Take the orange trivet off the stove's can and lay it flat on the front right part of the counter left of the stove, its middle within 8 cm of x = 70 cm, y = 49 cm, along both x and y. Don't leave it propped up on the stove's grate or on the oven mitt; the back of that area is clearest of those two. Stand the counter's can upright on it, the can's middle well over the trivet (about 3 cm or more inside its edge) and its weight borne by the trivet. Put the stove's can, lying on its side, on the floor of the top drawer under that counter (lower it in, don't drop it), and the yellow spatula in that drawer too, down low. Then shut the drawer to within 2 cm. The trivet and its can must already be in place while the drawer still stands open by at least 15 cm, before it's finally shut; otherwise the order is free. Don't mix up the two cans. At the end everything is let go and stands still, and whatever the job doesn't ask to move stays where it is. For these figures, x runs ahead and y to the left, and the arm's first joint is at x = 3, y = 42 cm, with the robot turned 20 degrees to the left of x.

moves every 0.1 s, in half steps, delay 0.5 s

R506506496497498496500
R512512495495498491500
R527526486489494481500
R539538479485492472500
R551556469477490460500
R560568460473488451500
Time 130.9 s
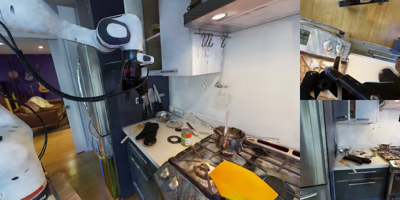C513 R480538380494600493428500570088e381467325

R564574456471488446500
R563576453470486443500
R561576452471484441500
R561574452471484441500
R560574454471484441500
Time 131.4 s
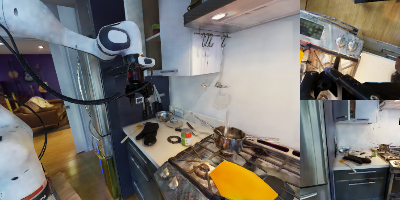C513 R490545376511598482426521564088e380467326

R563576457472484444500
R566580461472484444500
R569582463473484447500
R572584466473484447500
R576584468474484447500
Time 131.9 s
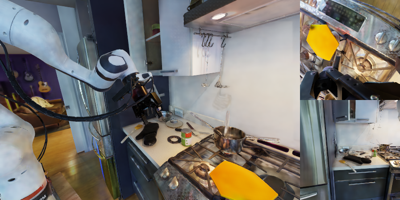C513 R503558368545583465434556550088e379467328

R578582469473484447500
R579578470473484447500
R572570480477486451500
R565562485481486457500
R554546495487490467500
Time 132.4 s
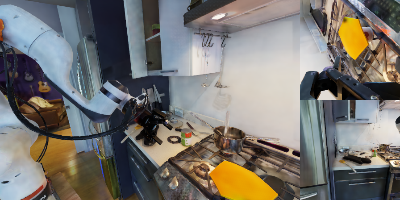C513 R518573357577547457459588525088e391467338

R545532500492492476500
R531516504496494485500
R522502506501496489500
R513494506502498492500
R509490504501498494500
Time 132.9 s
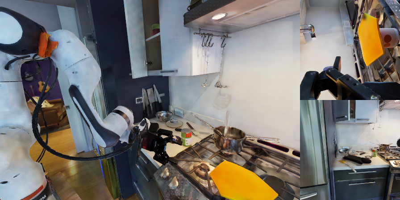C513 R529585350590515458485599505088e411472348

R505490504
R505492504
R503496504
hold
hold
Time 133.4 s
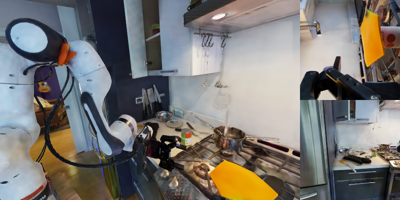C513 R532588350591510459490599503088e419476352

hold
hold
hold
hold
hold
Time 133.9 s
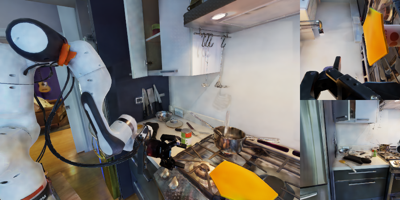C513 R532587351591508460492600503088e419476352

R510510480501500498500
R518520464499498497500
R528536438498496495500
R537548420497496492500
R542554409495498491500
R547558407495498491500
R555548424497498492500
R562536441496498494500
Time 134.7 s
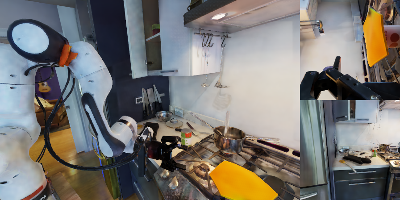C513 R534588349592507461494600503088e422478352

R569520458
R573508469
R573498473
R573496473
R567490473
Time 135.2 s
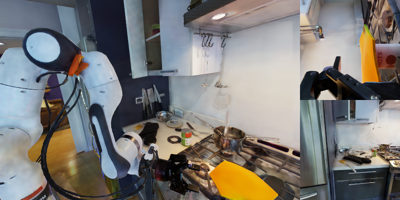C513 R541598331593501464499600501088e433485351

R561484474
R543488481
R526494488
R513502495497500505460
R506504496497500505460
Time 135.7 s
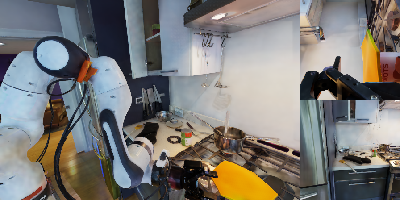C513 R554597327593498464502600500088e439490349

R505502498497500505460
R503500499496500503460e497500516
R502498501496500503460e497500516
R500498504497500501460
R500498504500500500460
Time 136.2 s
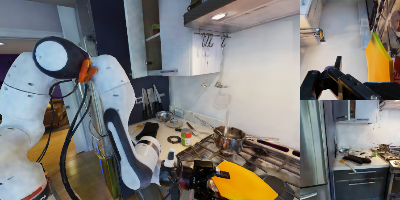C513 R559596324593499464502600502080e440490348

R499498502500502500462
R497500496500502500471
R498500495500502500480
R498500495500502500490
R497498496501502498493
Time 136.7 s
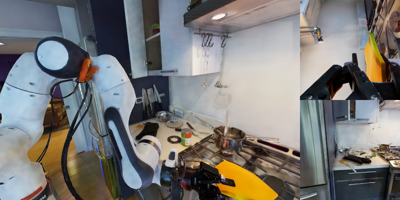C513 R559596325594500465500600500029e440491350

R498498499501502498493
R499496502501502498493
hold
hold
hold
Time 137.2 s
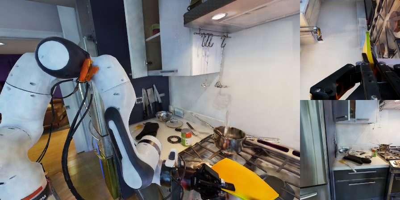C513 R559596324593500464499600500007e440491350

hold
hold
R497476501
R494454504
R484432514
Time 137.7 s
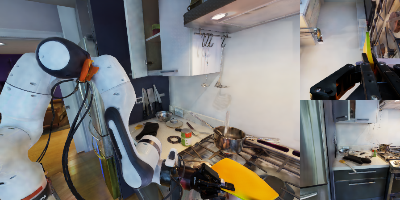C513 R559596324593500464500600500007e440490350

R474418525501498503493
R450434562502494505493
R428452594503492508493
R407474626504490511493
R395488647504488511493
R393496655503488512493
R397496652503488512493
R401500648503490512493
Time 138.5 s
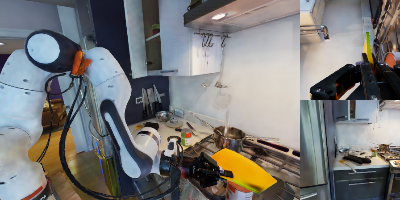C513 R558586331594499465501600500007e433485351

R407502646502492514493
R411508646501492516493
R415514648503494517493
R416518648504494520493
R422520651504492520493
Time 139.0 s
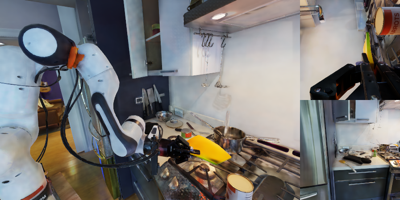C513 R543587358595507471494600503007e424480355

R431528651504492520493
R438540650505494518493
R450568634504494515493
R464594620502496514493
R479620592500498509493
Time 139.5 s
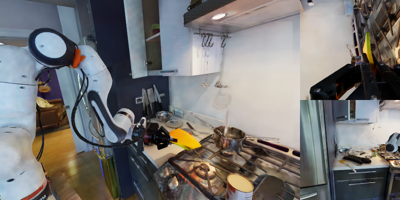C513 R526591388595517475483599505007e418478361

R494632573
R501620552
R506604538e541578567
R507578528e528562552
R507558521505502498493
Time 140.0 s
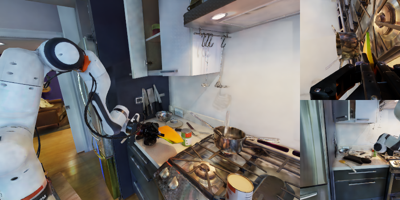C513 R513603416594528480472596506007e418484371

R507544517505502498525
R507538512505502498525
R503534508507502504524
R496534507507502508515
R490534506509500513506
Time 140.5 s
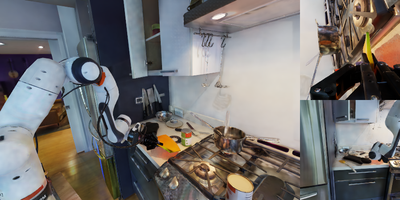C513 R512621422593530479470595504007e425496382

R488534505510500516500
R492526503509500513500
R498516499507502508500
R501510498506502505500
R500508500506502505500
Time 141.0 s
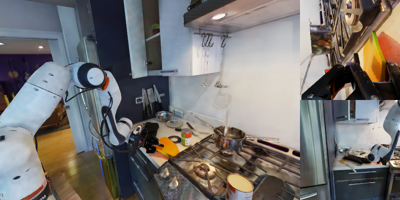C513 R512628424592533479467594505033e428500385

R499508502506502505500
R500508500506500505500
R500506500
hold
hold
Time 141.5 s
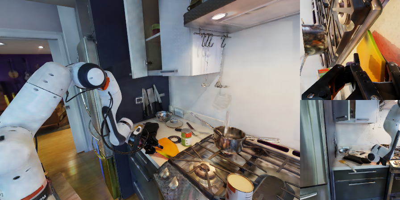C513 R511630424591537480464593506033e428500384

R498498504
R498496504
R500496504
R501496503
R502496501
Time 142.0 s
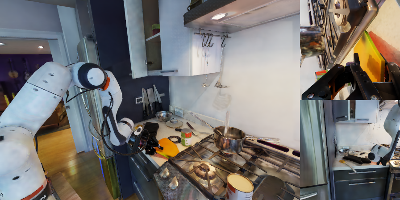C513 R511632423590539479462592508033e429500384

hold
hold
hold
hold
hold
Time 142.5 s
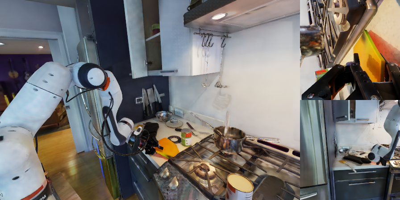C513 R511632424590539480462592509033e429500384

R479496501
R462496506
R443496508
R431492504
R426488502
R423486498497502496500
R406482496496488498500
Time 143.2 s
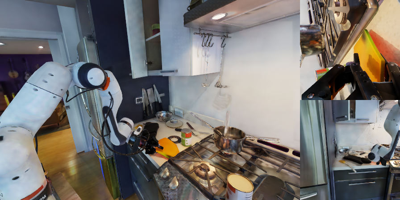C513 R510632425590540481461592509033e428500384

R392478494496478498500
R366474492497462501500
R346472496499450502500
R352492512498444504500
R363516526497442505500
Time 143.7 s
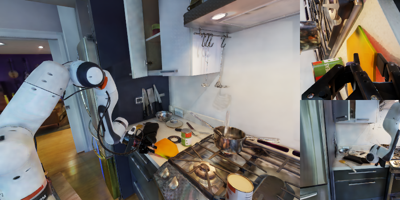C513 R497632428590542485459591508033e424497384

R394546548497444505500
R419572565497448505500
R439590575497452505500
R449608582496456507500
R471606577497466505500
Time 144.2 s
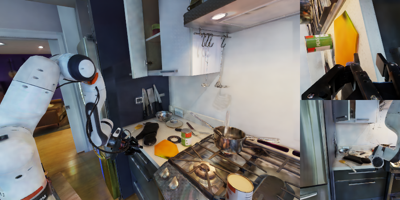C513 R471632431589545512456589494033e417491383

R492600572497474505500
R517586562496484503500
R534576554497490501500
R544564546
R547558541
